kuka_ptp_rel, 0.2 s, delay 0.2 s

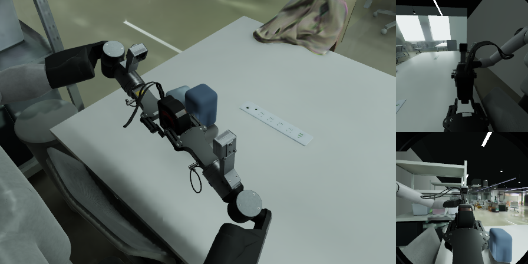R joints 21 30 -25 -87 53 -5 64, 424 -8 321, 8 94 34, 100 -9 0, 42. L joints -50 47 51 -87 -46 13 -69, 430 35 257, -7 -94 -34, -100 7 0, 41. Camera 81 -425 853, 48 48 -73, 70 -71 0

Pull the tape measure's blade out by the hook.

R: PTP_REL {A1 0.01, A2 -0.02, A3 0.06, A4 0.03, A5 0.02, A6 -0.03, A7 -0.03}
R: GRIP(0.0)
L: PTP_REL {A1 -0.09, A2 -0.01, A3 0.05, A4 0.20, A5 0.07, A6 -0.05, A7 -0.24}
L: GRIP(0.0)
